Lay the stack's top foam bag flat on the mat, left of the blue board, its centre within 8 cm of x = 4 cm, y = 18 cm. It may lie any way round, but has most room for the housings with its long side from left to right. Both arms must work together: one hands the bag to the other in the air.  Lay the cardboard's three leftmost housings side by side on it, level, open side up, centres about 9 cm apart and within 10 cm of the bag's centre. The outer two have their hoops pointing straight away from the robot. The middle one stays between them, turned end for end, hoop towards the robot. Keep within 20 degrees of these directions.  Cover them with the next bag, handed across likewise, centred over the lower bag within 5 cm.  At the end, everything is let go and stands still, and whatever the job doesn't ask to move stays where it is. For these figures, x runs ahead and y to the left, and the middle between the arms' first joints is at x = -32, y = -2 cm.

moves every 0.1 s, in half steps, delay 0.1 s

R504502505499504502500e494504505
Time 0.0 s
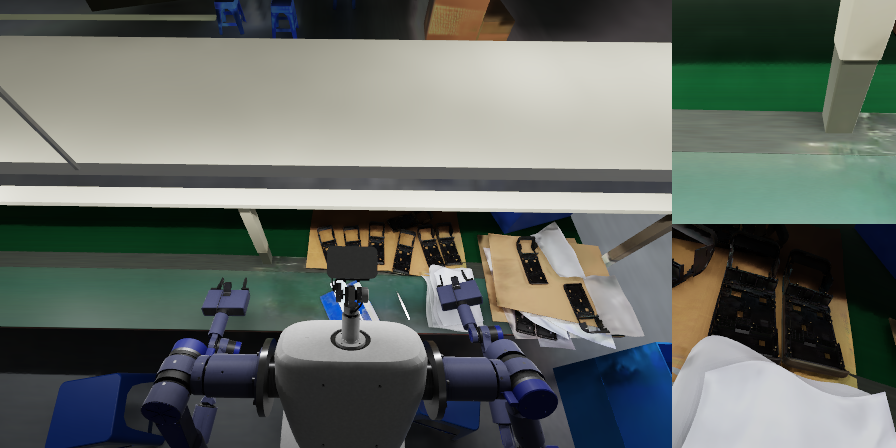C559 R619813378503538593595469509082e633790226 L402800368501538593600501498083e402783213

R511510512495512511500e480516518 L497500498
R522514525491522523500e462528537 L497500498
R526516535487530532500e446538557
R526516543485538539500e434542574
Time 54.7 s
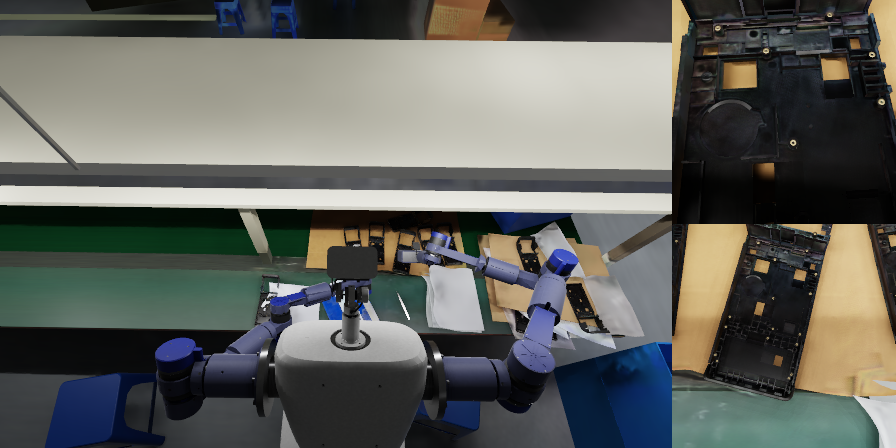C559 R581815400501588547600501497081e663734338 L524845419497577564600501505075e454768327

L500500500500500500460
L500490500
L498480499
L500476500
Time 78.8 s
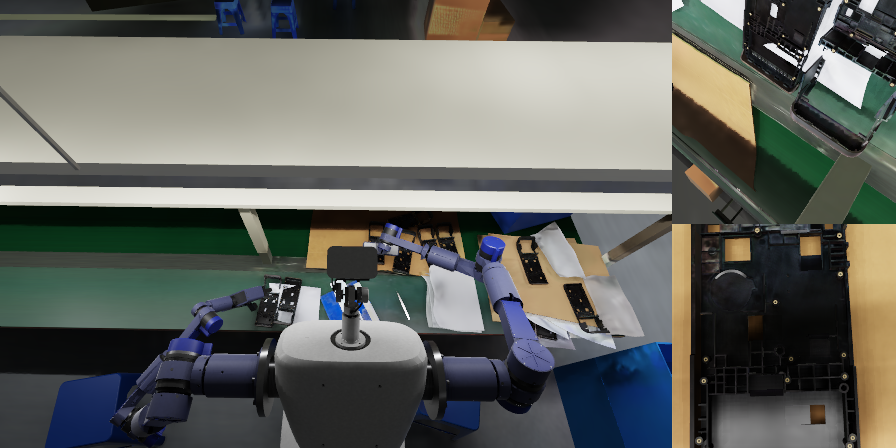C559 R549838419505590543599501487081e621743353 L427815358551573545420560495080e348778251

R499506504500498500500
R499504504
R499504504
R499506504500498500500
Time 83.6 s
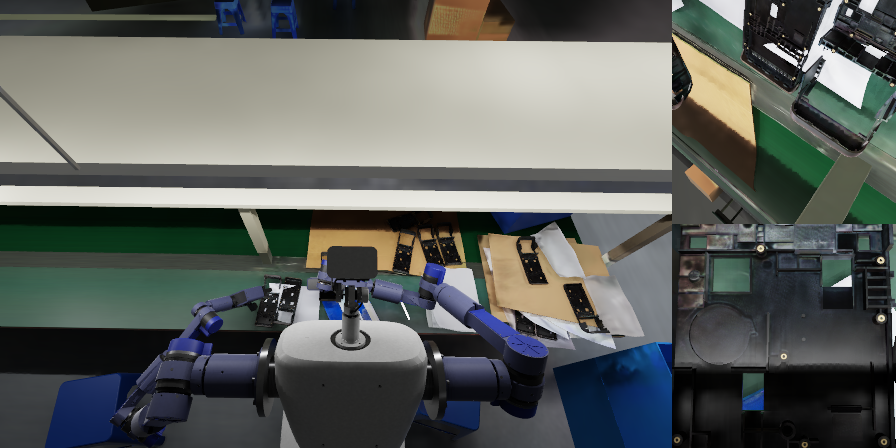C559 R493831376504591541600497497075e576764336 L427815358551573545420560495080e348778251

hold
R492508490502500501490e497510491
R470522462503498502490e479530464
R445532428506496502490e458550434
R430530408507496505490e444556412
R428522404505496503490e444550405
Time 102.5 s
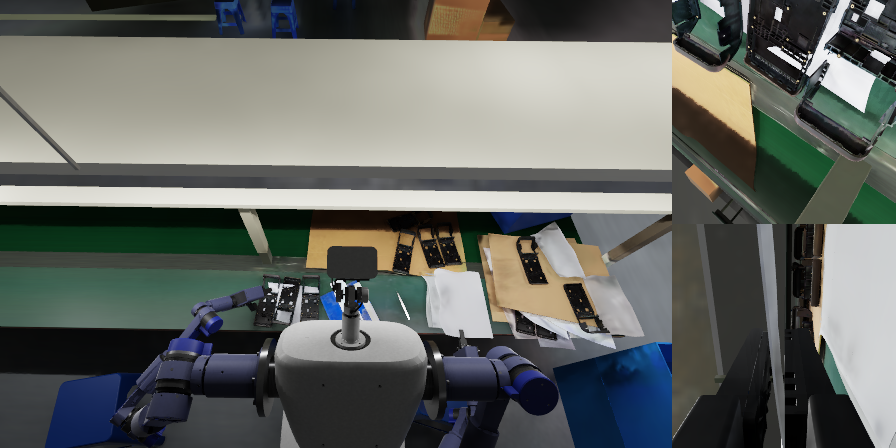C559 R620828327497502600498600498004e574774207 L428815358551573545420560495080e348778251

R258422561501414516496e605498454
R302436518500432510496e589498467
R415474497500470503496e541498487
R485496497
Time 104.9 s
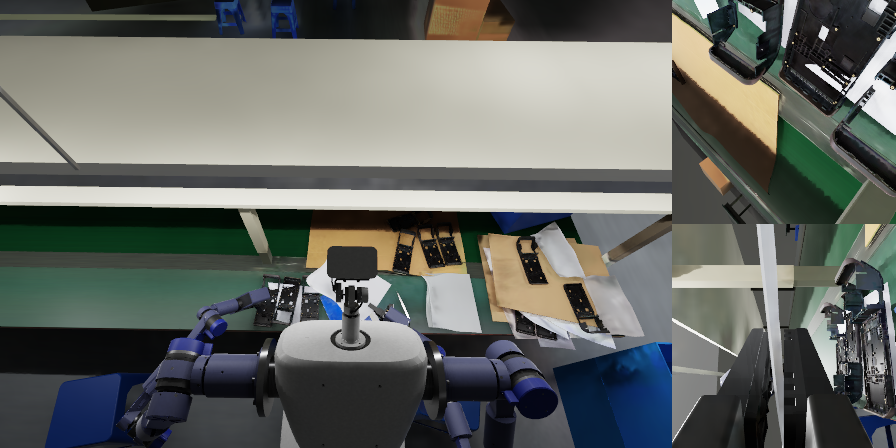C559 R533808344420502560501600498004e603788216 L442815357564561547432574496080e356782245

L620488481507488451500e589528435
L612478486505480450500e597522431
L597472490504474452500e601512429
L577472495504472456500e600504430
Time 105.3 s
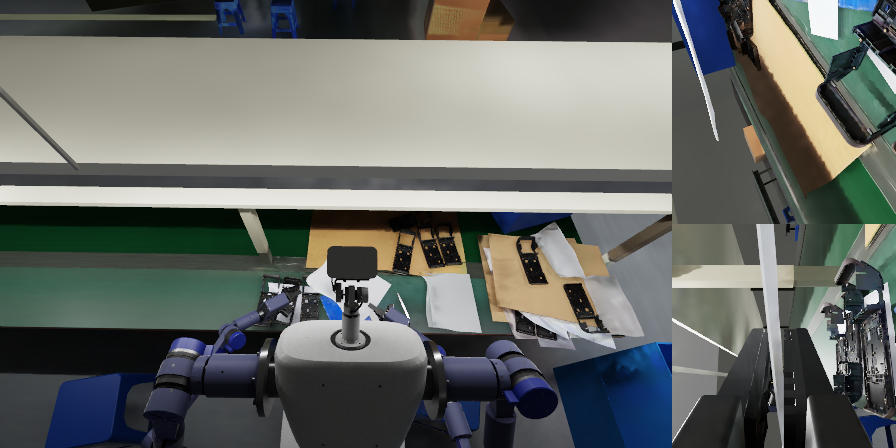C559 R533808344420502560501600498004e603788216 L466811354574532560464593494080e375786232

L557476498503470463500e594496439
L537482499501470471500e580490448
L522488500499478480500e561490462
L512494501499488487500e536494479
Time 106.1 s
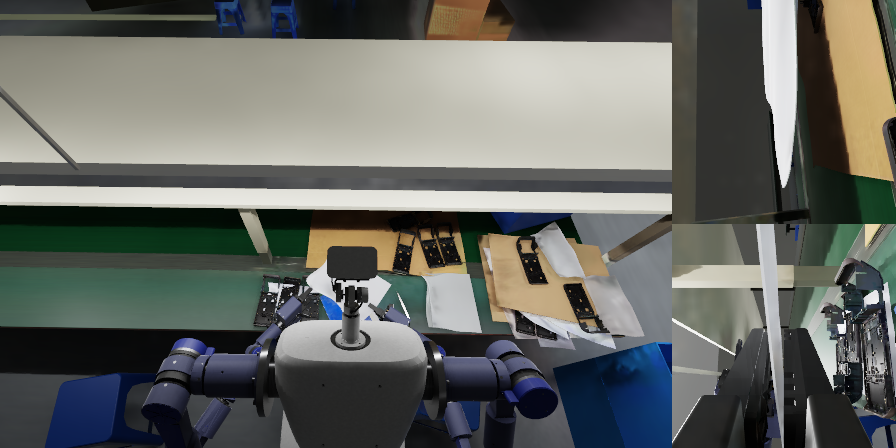C559 R533808344420502560501600498004e603788216 L476806354564514576490599491080e394785220

hold
L505502506500500500460
L511506515500500500460
L515506517500500500468
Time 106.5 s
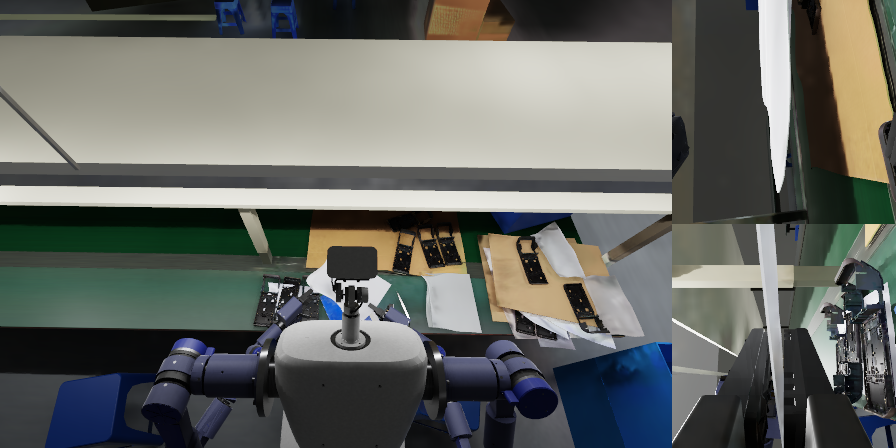C559 R533808344420502560501600498004e603788216 L478808355564514576490599490050e396786220

L515506517500500500485
L509502511500500500493e500508514
L508500510e498508513
L511504512
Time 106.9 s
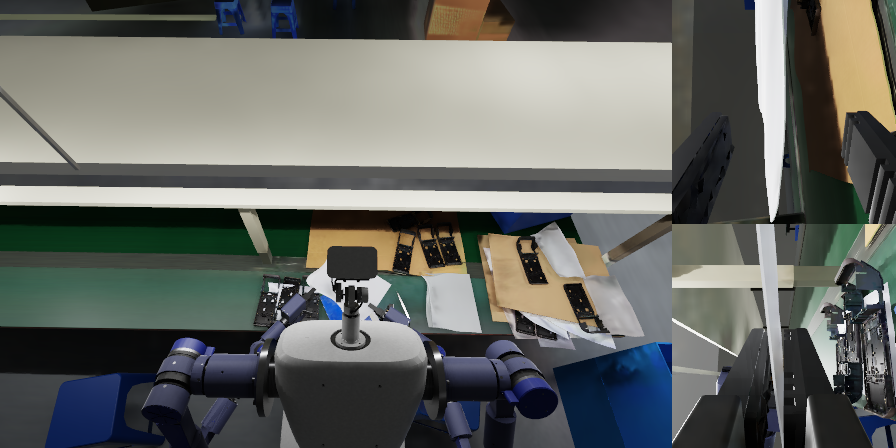C559 R533808344420502560501600498004e603788216 L480808358564514576490599490036e399788223

L509504511
L508502510
L509500511
L509500511
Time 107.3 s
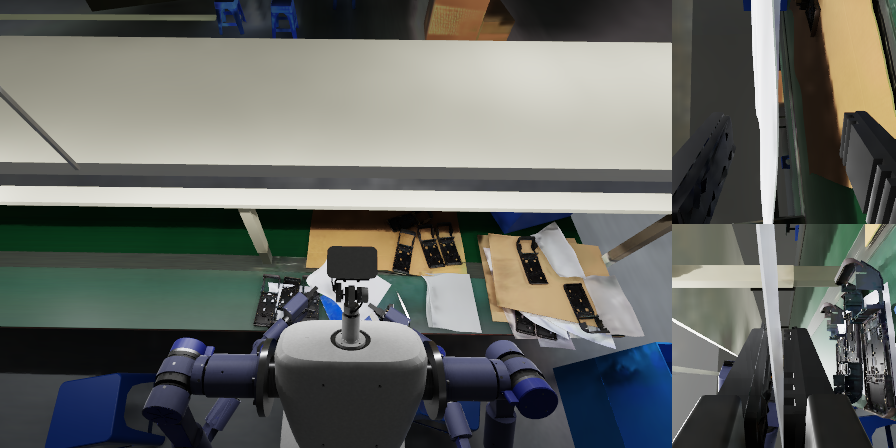C559 R533808344420502560501600498004e603788216 L482809360564514575490599490035e400790225

L506500509
L504502508
L507502507
L505500506
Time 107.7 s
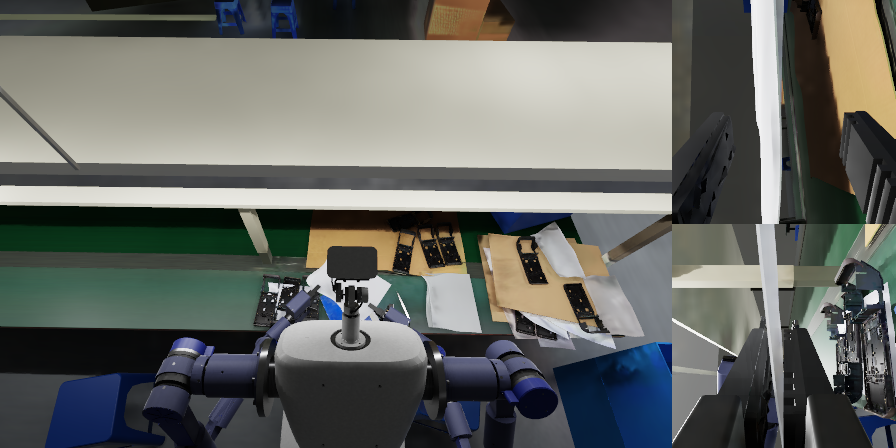C559 R533808344420502560501600498004e603788216 L484809361564514575490599490035e403791226

L504500508
L505500506
L505500506
L502500504
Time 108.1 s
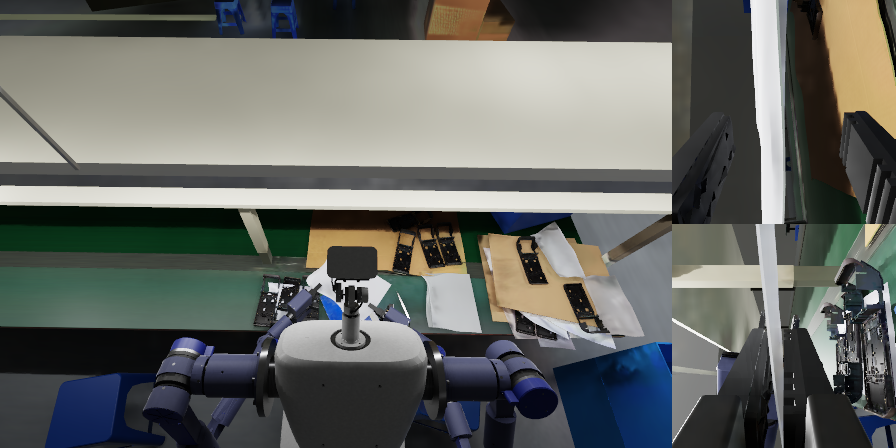C559 R533808344420502560501600498004e603788216 L485810362564514575490599490035e404791227

L502500504
L504500505
L504502505
L504502505
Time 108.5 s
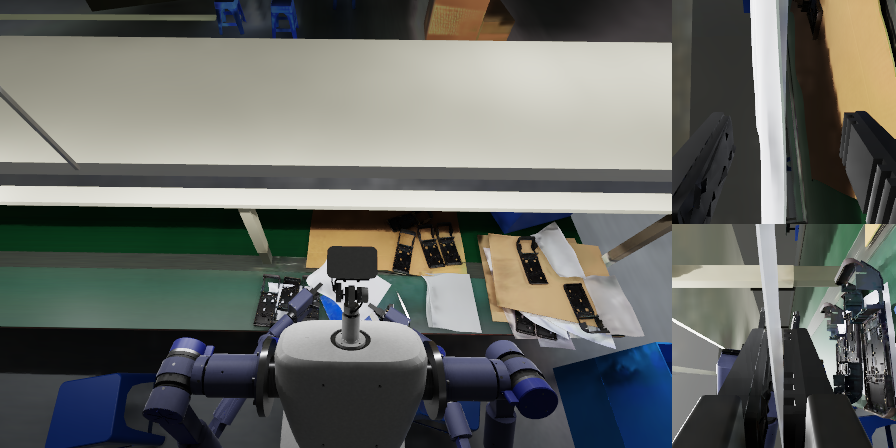C559 R533808344420502560501600498004e603788216 L486810363564514575490599490035e405792228

L505500506
L504500508
L504500505
L500500503500500500465
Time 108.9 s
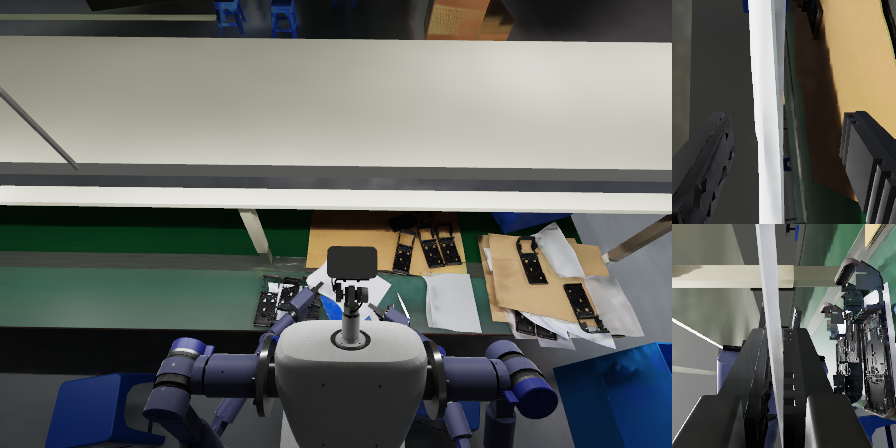C559 R533808344420502560501600498004e603788216 L487810364564514575490599490035e406792229

L499498502500500500465
L500498500500500500479
L500500500500500500493
L500500500500500500493
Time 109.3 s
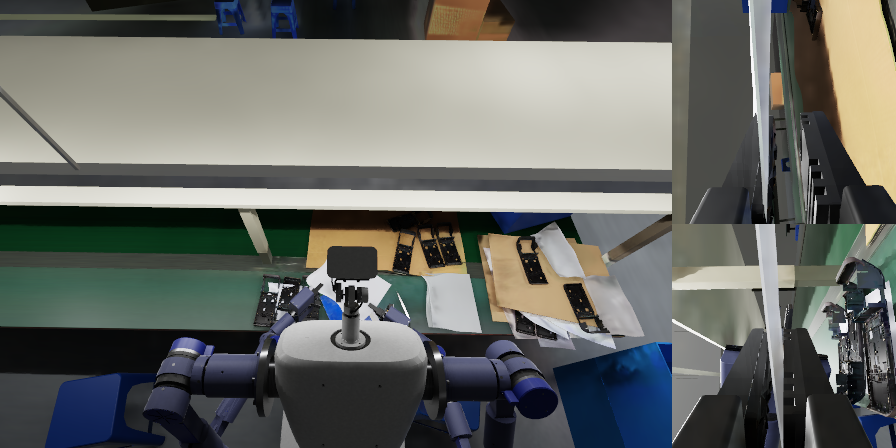C559 R533808344420502560500600497004e603788216 L487810364564514575490599490008e407792229

L500500500500500500493
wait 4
R500500500500500500540
R500500500500500500540
R500500500496500502540
R500500500499500502540
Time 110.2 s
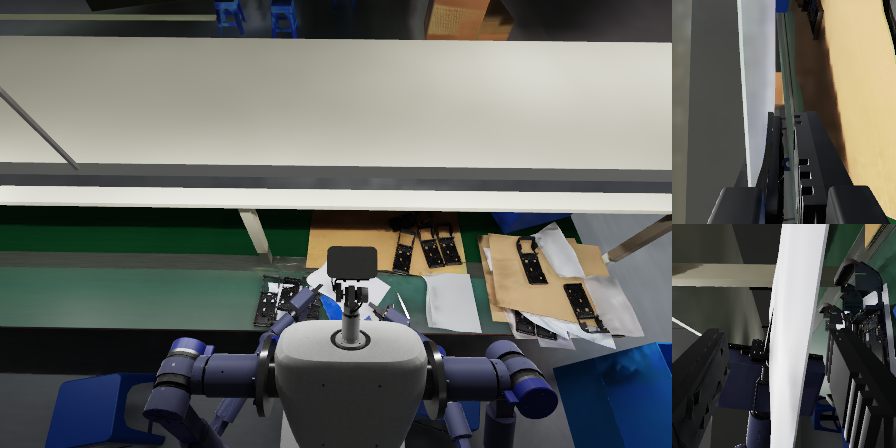C559 R533808344420502560502600499049e603788216 L487810364564514575490599490004e407792229

R500500500499500502533
R500500500497500500516
hold
hold
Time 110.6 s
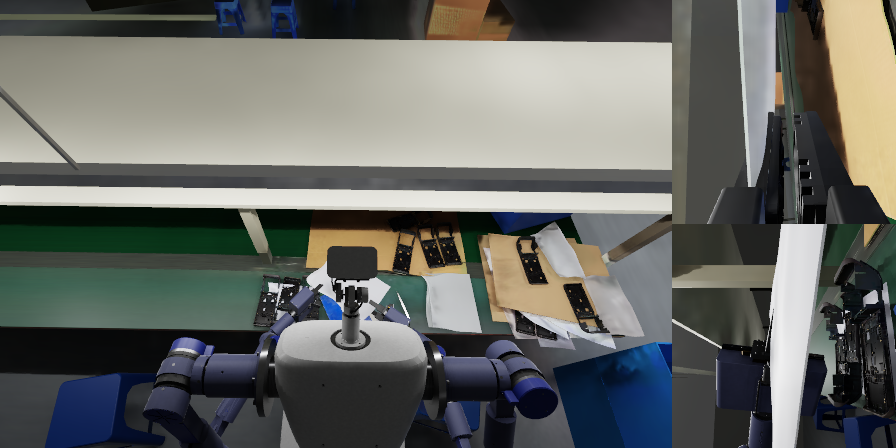C559 R533808344420502560501600498081e603788216 L487810364564514575490599490004e407792228

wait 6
L487498494500494497497e501492484
L447492478499478492497e504468442
L400486455495460487497e505436399
L365482435493450485497e506408375
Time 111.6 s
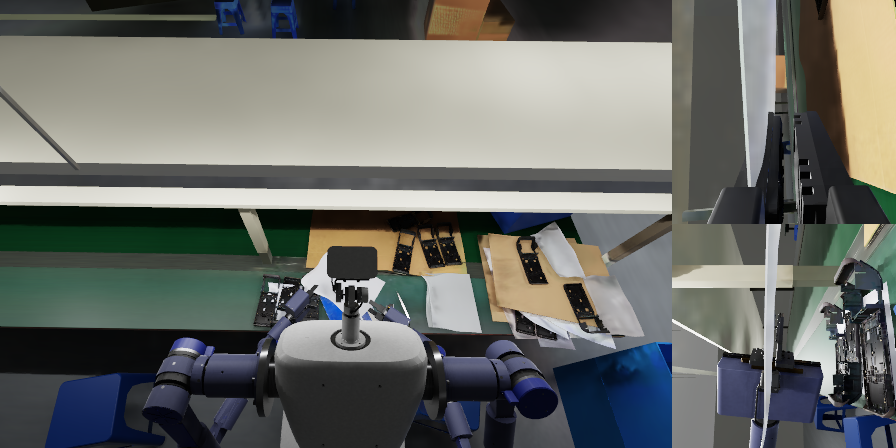C559 R533808344420502560501600498081e603788216 L476807361552512585498599488004e407785218

L353480427495450489497e507396381
L368482430494456491497e506400404
L417486452497472500497e504432442
L468496480497490500497e502472477
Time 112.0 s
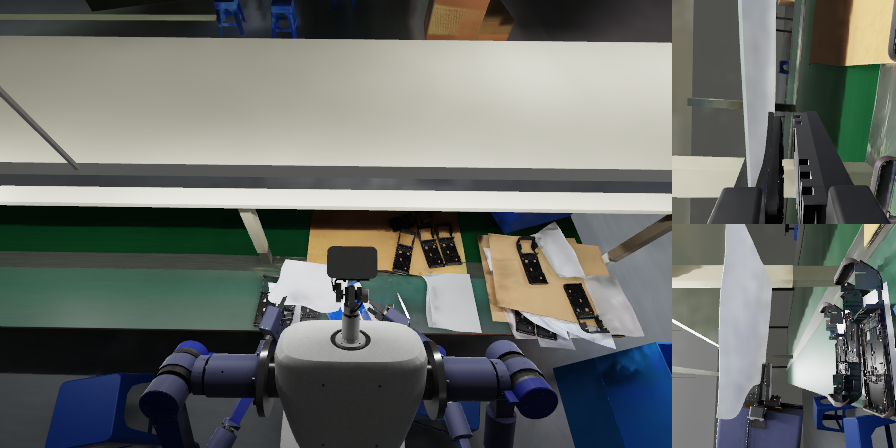C559 R533808344420502560501600498081e603788216 L449803348524512596507599486004e408769199

L495500497
hold
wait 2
L479532495500496503497e479506505
L424596486501490513497e443518516
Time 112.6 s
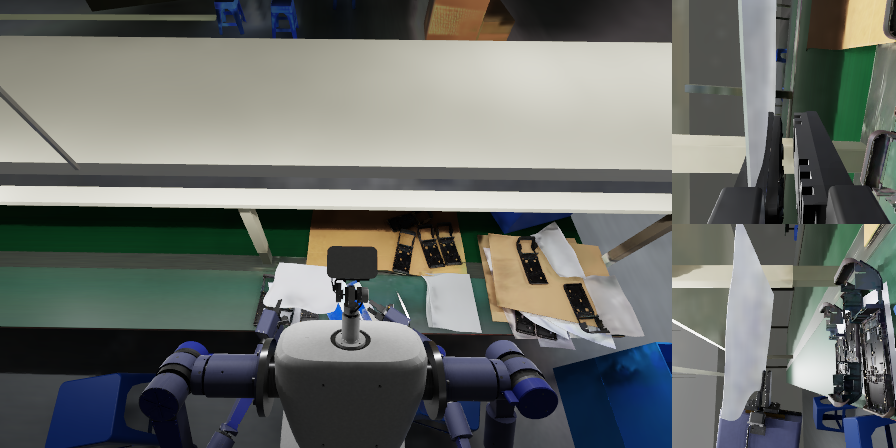C559 R533808344420502560501600498081e603788216 L447805347521512597508599486004e405767198

L381624483505488521497e420524524
L397588487509492518497e435518523
L456532496506498509497e473508511
L493504500
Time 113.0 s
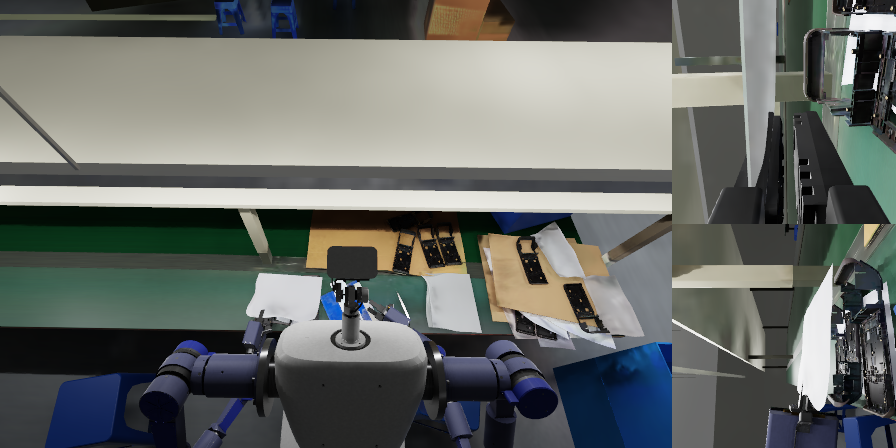C559 R533808344420502560501600498081e603788216 L427825344514511598496599489004e395769201

hold
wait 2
L500512500
L500524500
L500526500500500500514
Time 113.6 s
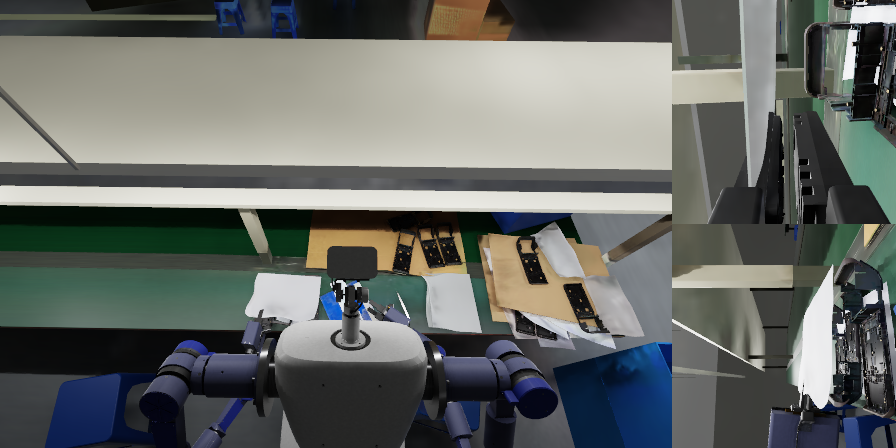C559 R533808344420502560501600498081e603788216 L427827344514511598497599490004e395771202

L502524501500500500514
L502524501500500500507
L500522500
L498518499
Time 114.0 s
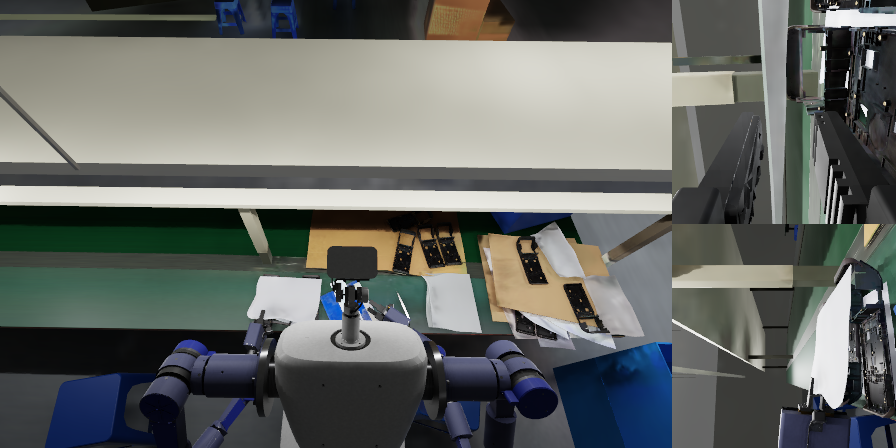C559 R533808344420502560501600498081e603788216 L427832344514511598497599490017e394773204

L498516496
L499512487
L498506479
L496502475
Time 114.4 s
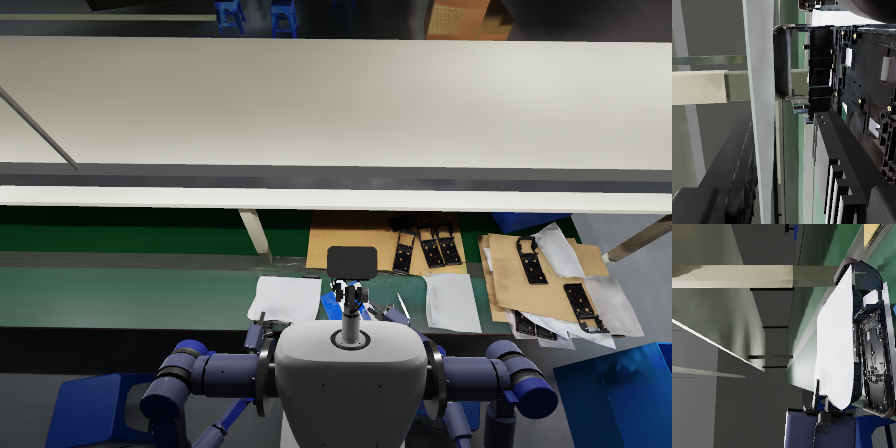C559 R533808344420502560501600498081e603788216 L427834343514510599497600491017e393773205

L497502473
L497500473
L497500473
L497502473
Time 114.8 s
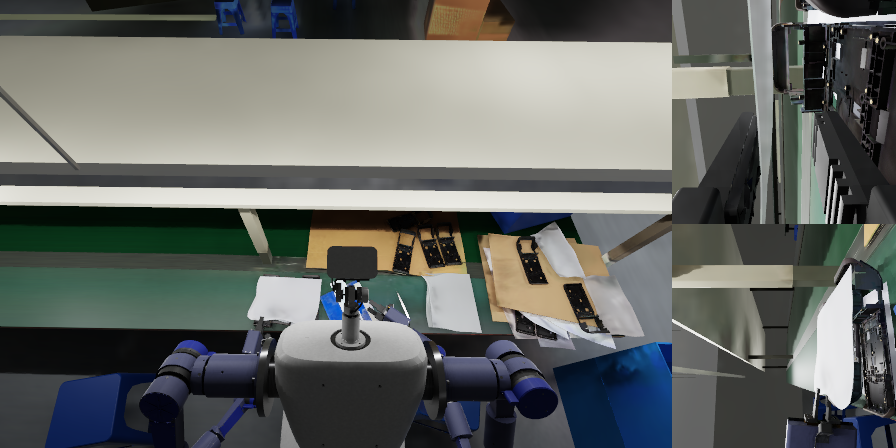C559 R533808344420502560501600498081e603788216 L426834337514510599497600491017e391770203

L497502473
L497500473
L496498475
L497498483
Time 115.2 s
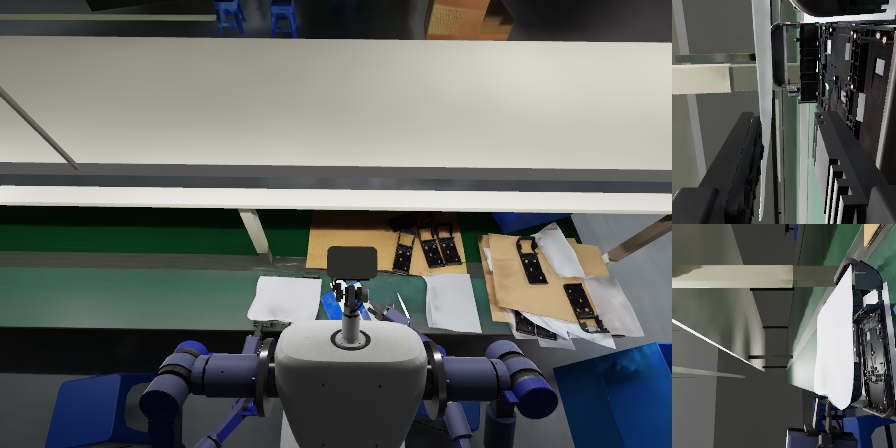C559 R533808344420502560501600498081e603788216 L425834332514510599497600491017e390767200

L498496486500500500540
L499494484500500500540
L498496486500500500540
L497492483498500499535
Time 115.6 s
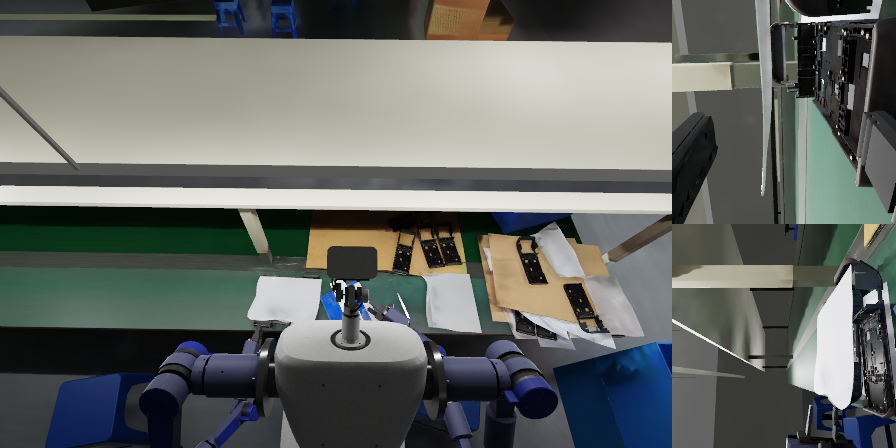C559 R533808344420502560501600498081e603788216 L425833328514510599497599490064e389764198

L498486479500500500518
L498484479
L498484479
L498484479
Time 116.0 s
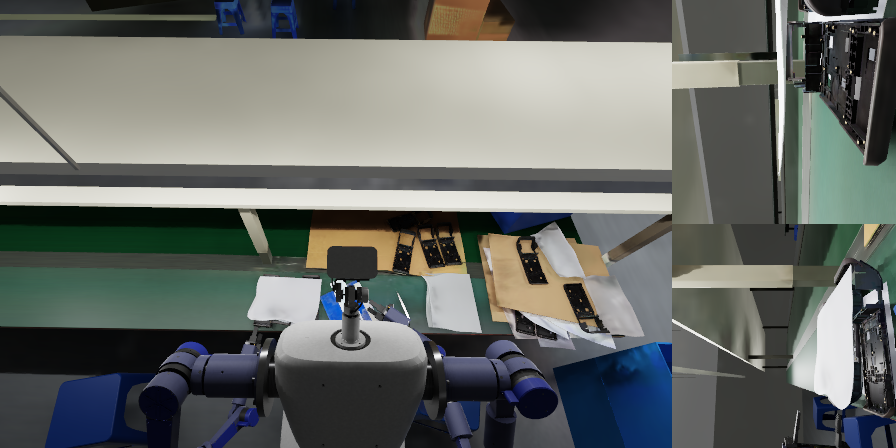C559 R533808344420502560501600498081e603788216 L424830324514510599497599490082e387760196

L498484479
L498490489
hold
hold
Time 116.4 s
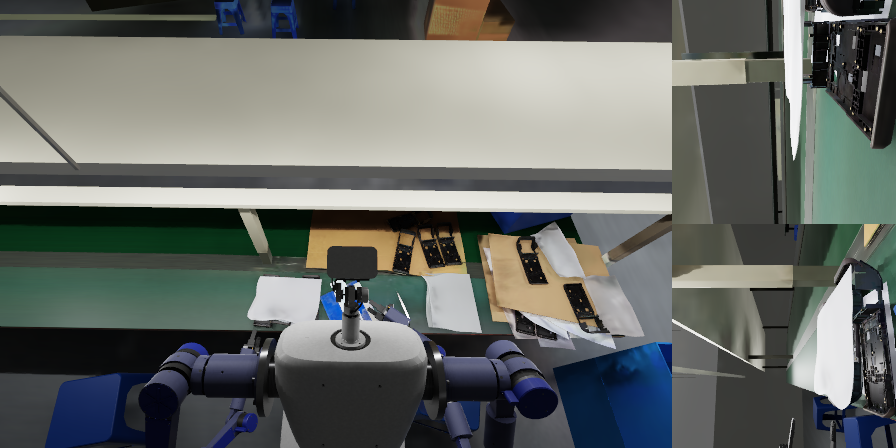C559 R533808344420502560501600498081e603788216 L424828321514510599497599490082e387757194

hold
hold
hold
hold
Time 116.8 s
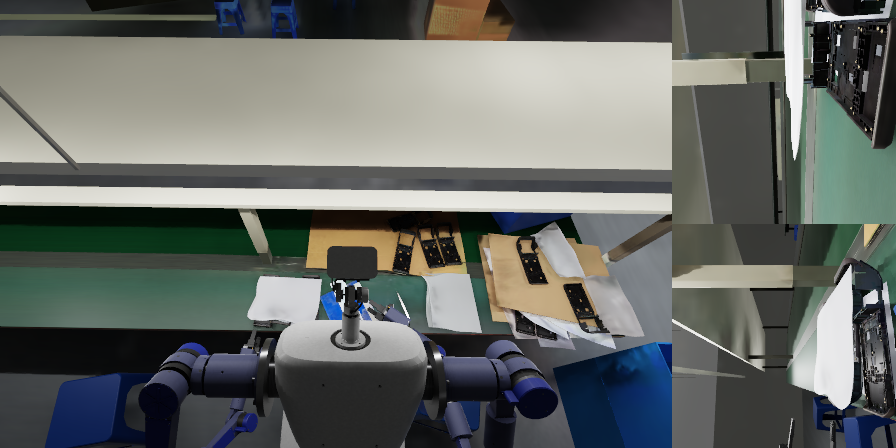C559 R533808344420502560501600498081e603788216 L424828321514510599497599490082e387757194

hold
hold
hold
hold
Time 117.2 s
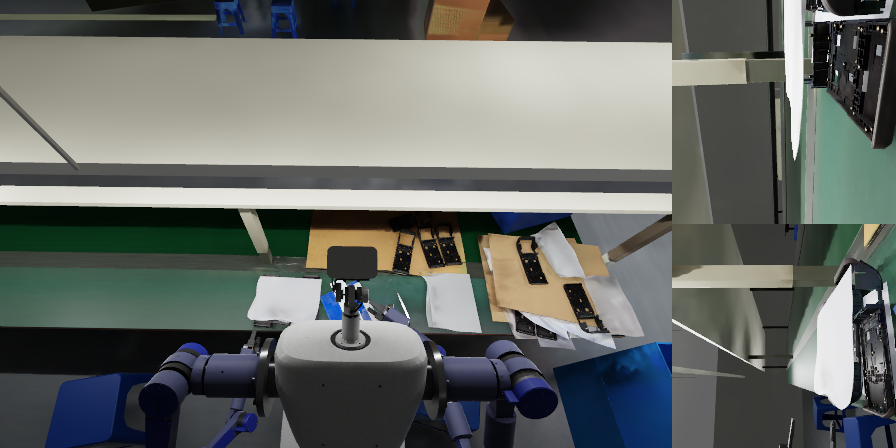C559 R533808344420502560501600498081e603788216 L424828321514510599497599490082e387757194

hold
hold
hold
hold
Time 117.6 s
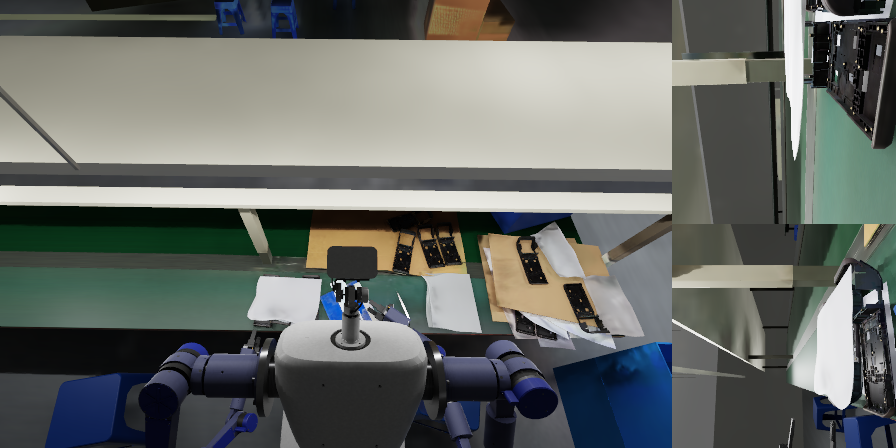C559 R533808344420502560501600498081e603788216 L424828321514510599497599490082e387757194

done
